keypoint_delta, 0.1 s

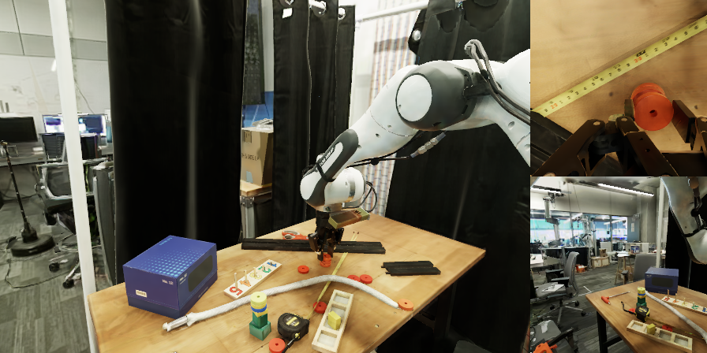R 195 497 868, 0 100 -1, -85 0 -52, 36. Camera 531, 0 25 97, 100 1 0

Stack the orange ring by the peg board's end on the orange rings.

R503500497473499487524500518
